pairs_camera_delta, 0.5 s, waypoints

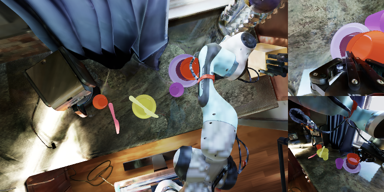R 298 -151 1185, -24 15 96, -94 19 -27, 2. Camera 1300, 0 -7 -100

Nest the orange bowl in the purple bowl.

position x=-10 y=-7 z=+20 rotation rx=+1.7 ry=-1.0 rz=-0.6 grip=-2
